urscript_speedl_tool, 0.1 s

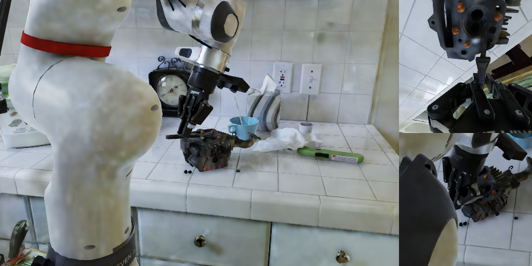R -39 309 876, -36 90 -24, 50 -3 -87, 21. Camera 429, 0 34 94, 100 0 0

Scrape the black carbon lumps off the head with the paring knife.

speedl(in_tool([0.000, 0.000, 0.000, 0.00, 0.00, 0.00]), a=5)
rq_move(255)
